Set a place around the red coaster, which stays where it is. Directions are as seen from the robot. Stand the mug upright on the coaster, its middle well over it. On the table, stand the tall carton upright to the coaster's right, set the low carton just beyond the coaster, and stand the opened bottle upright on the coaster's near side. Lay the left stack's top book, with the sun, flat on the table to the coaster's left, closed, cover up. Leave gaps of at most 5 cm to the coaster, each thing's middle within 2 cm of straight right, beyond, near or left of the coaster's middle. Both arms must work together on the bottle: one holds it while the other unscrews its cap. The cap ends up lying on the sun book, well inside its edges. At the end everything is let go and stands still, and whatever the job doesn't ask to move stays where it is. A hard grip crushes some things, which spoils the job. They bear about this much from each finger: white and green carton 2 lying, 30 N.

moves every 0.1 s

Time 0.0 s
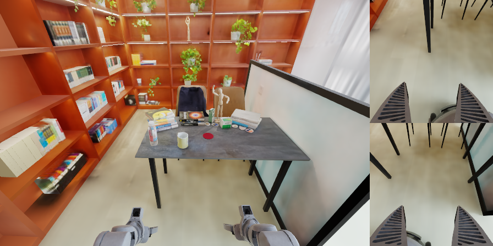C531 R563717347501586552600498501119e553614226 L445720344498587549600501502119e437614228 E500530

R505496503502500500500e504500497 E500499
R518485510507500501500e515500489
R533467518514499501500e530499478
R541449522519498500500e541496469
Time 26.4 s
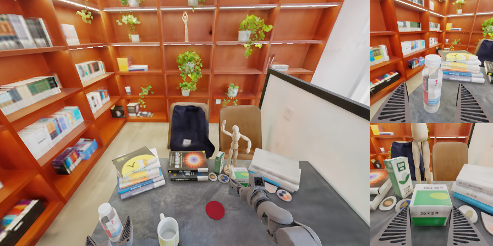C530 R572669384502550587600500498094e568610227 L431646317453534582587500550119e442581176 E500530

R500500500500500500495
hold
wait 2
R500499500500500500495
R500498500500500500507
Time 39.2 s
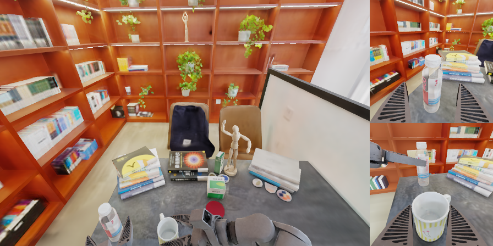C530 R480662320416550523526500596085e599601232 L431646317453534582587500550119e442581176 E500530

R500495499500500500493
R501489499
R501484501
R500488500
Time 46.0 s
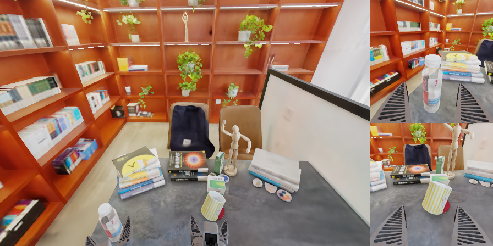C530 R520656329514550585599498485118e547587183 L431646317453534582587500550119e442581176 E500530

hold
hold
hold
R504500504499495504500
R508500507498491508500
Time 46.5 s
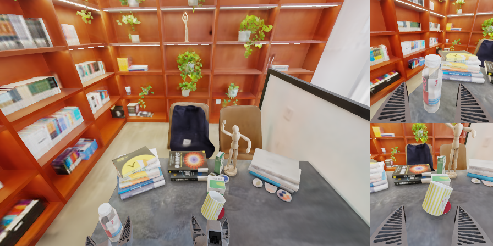C530 R522656331508552585599502489118e550587183 L431646317453534582587500550119e442581176 E500530

R508499506498491507500
R507499506498490507500
R508499507498489508500
R507499506498490507500
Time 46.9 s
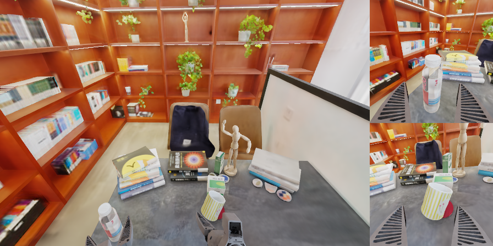C530 R525656333492554584599512501118e559589183 L431646317453534582587500550119e442581176 E500530

R506499506498490507500
R507499507498489508500
R506498507498490507500
R505497507499491506500
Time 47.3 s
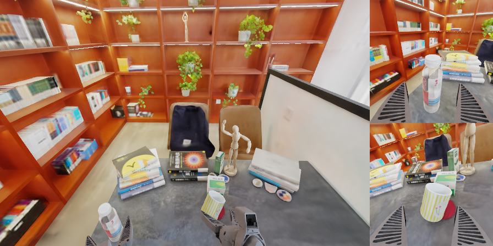C530 R529656336473555579596525516118e568592187 L431646317453534582587500550119e442581176 E500530

R505497508499492506500
R506499508499492506500
R505499507499493505500
R504499506499494505500
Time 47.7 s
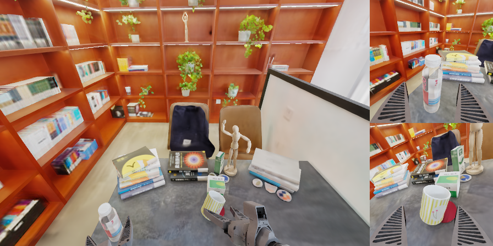C530 R531656338461554575592532524118e574595192 L431646317453534582587500550119e442581176 E500530

R503498506499494505500
R505499506499494504500
R504499506500495503500
R504499506500496503500
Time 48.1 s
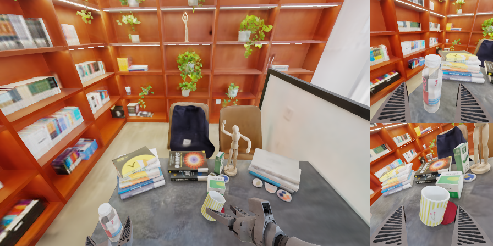C530 R532655339451552570587539531118e579597197 L431646317453534582587500550119e442581176 E500530

R503498505499496503500
R503498504500497502500
R502498504500497502500
R503497505500497503500
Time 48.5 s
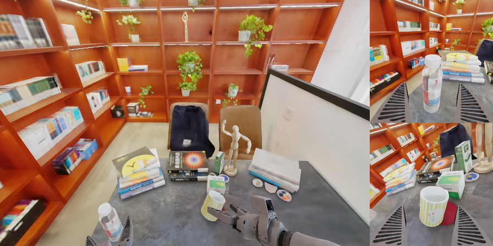C530 R533655340446551567584542535118e582598201 L431646317453534582587500550119e442581176 E500530

R503498505500497502500
R502499504500498502500
R502498504500498502500
R503498504500498502500
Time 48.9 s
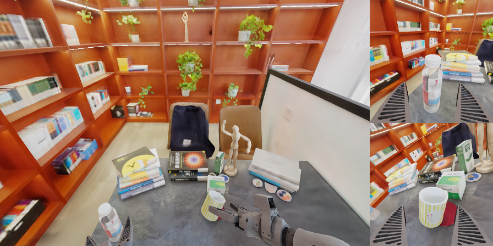C530 R534655341443550565581545537118e585599204 L431646317453534582587500550119e442581176 E500530

R502498504500498502500
R502498504500498502500
R502498504500498502500
R503498504500498501500
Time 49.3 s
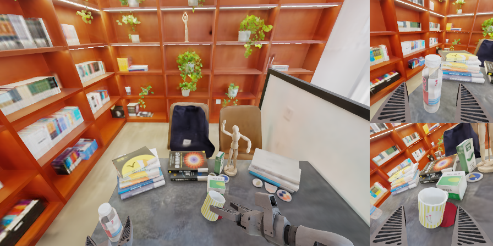C530 R535655342440549563579547539118e586600206 L431646317453534582587500550119e442581176 E500530

R503497504500498501500
R502497504500498502500
R502498503500498502500
R502498503500498502500
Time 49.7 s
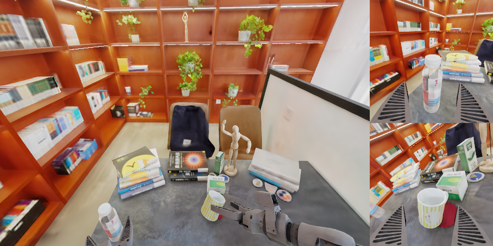C530 R536655342437548561577549541118e588600208 L431646317453534582587500550119e442581176 E500530

R501498503
R501498503
R500497502
R500497502
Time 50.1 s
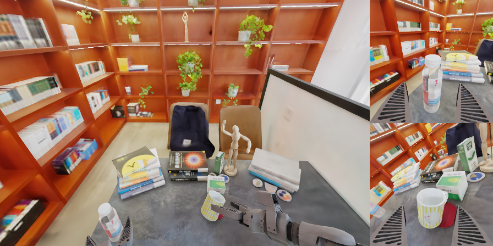C530 R536655342437548560577549541118e589600209 L431646317453534582587500550119e442581176 E500530

R500498502
R500498501
hold
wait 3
R496503504
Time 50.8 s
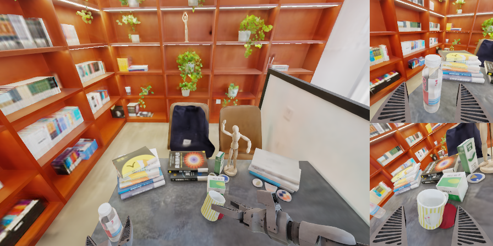C530 R536655343436548561576550542118e589600210 L431646317453534582587500550119e442581176 E500530

R493506508
R492508510499501500500
R493507512
R492508511499502500500
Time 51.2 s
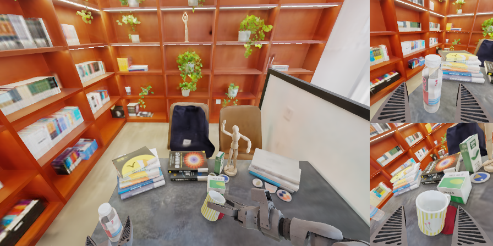C530 R532657346436548560576550541118e587602213 L431646317453534582587500550119e442581176 E500530

R492509510
R492508509498501500500
R495506508
R496504506
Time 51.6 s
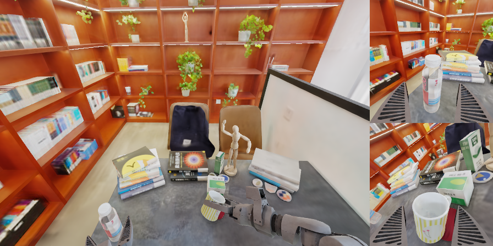C530 R529659350437548560577551539118e585604217 L431646317453534582587500550119e442581176 E500530

R496505504
R498504502500501500493
R500502501500501499493
R500502501500501499486
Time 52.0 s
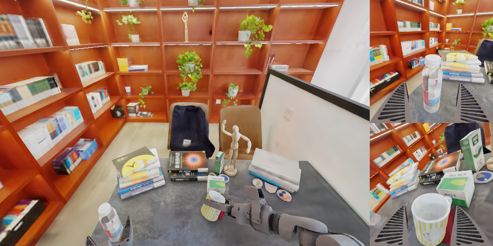C530 R529660351437548561577551539108e584605217 L431646317453534582587500550119e442581176 E500530

R500502499500500500486
R500503499499500500486
R500502499500500500486
R500502499500500499486
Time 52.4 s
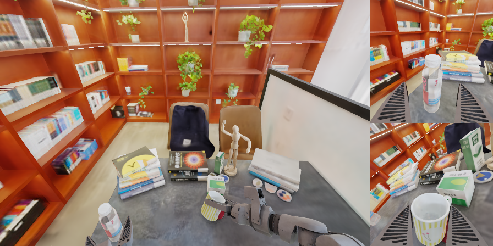C530 R529660351437548561577551539088e584605217 L431646317453534582587500550119e442581176 E500530

R500501500500500500486
R500501500500500500493
R500501499500500500493
R499497497501506496493
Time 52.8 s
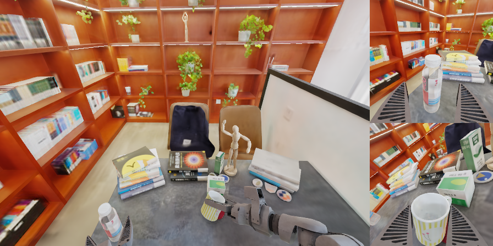C530 R529660351439549562578550538088e583605216 L431646317453534582587500550119e442581176 E500530

R498494495503511491490
R496492493504513490490
R494490493505513492490
R497490496505513492490
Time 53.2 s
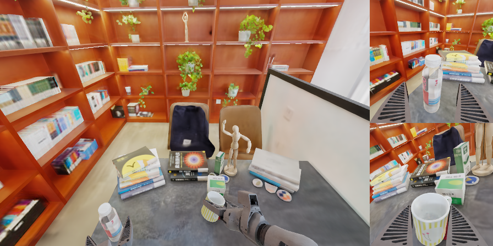C530 R528659349459553574590535525088e572602203 L431646317453534582587500550119e442581176 E500530

R499492498505513492490
R501492501505514491490
R503493502505514491490
R504494504505512493490
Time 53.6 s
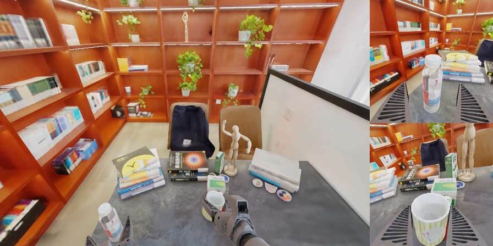C530 R529657349482552583598520509088e562599196 L431646317453534582587500550119e442581176 E500530

R504497505504510494490
R504498504503508495490
R502497504502505497490
R502496506502505498490
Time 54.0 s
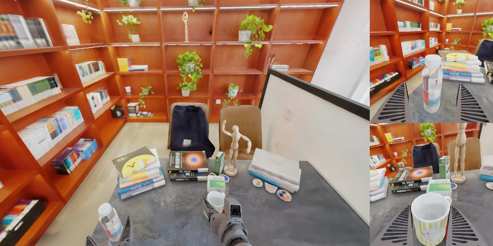C530 R530658349494551586599513499088e557598195 L431646317453534582587500550119e442581176 E500530

R503496506503505497490
R502496506503505497490
R502496506503505497490
R502495506503504497490
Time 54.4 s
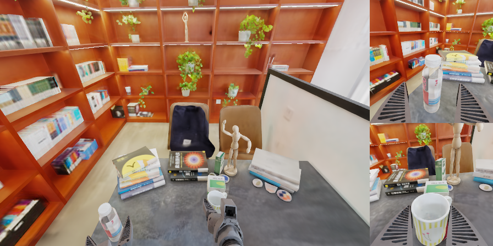C530 R531658350502549587599508493088e553598195 L431646317453534582587500550119e442581176 E500530

R503496506502504498490
R502496506502504498490
R501496506503505497490
R502497506503505497490
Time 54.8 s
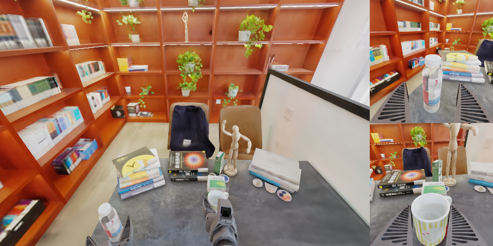C530 R532659350510547588599504487088e550598196 L431646317453534582587500550119e442581176 E500530

R502497506502504498490
R502496506503504497490
R501496506503505497490
R501497505502503498490
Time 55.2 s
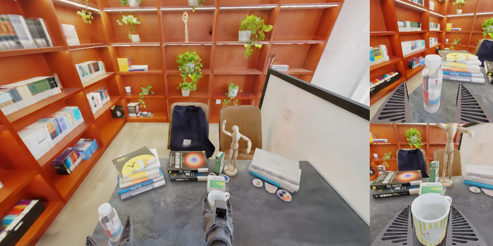C530 R532659351517545588598500481088e547598198 L431646317453534582587500550119e442581176 E500530

R500495505
R501495504
R500496503
R501496503
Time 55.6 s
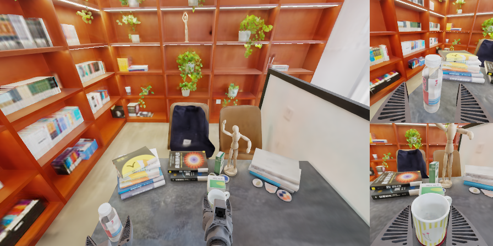C530 R532659352517544588598499481088e547598199 L431646317453534582587500550119e442581176 E500530

R501497502
R500498502
R500498502
hold
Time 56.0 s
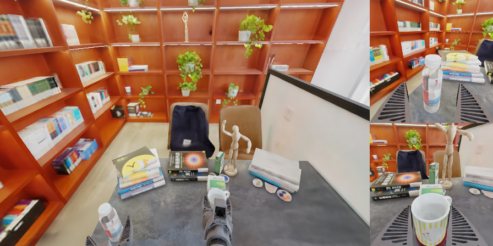C530 R533658352517544588598499481088e547599199 L431646317453534582587500550119e442581176 E500530

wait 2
R500501500501500501490
R500502501502500501490
R500505500
R500506500
